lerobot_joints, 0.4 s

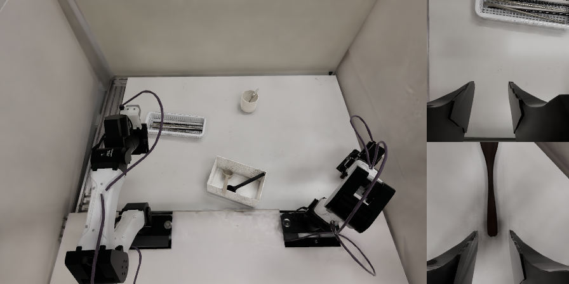R joints -45 73 27 -7 2 3, 187 -490 39, 36 -43 -83, -75 -66 2, 36. L joints 1 49 50 -44 1 1, 244 307 209, 73 1 -68, 1 -100 0, 45. Camera -173 53 951, 49 -1 -87, -2 -100 0
{"right_j1.pos": -44.7, "right_j2.pos": 73.0, "right_j3.pos": 26.5, "right_j4.pos": -7.3, "right_j5.pos": 2.4, "right_j6.pos": 2.9, "right_grip.pos": 39, "left_j1.pos": 1.4, "left_j2.pos": 49.0, "left_j3.pos": 50.3, "left_j4.pos": -44.2, "left_j5.pos": 0.7, "left_j6.pos": 0.8, "left_grip.pos": 49}

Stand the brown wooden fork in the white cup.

{"right_j1.pos": -44.5, "right_j2.pos": 78.2, "right_j3.pos": 22.7, "right_j4.pos": 2.6, "right_j5.pos": 2.0, "right_j6.pos": 2.9, "right_grip.pos": 39, "left_j1.pos": 1.4, "left_j2.pos": 49.0, "left_j3.pos": 50.3, "left_j4.pos": -44.2, "left_j5.pos": 0.7, "left_j6.pos": 0.8, "left_grip.pos": 49}
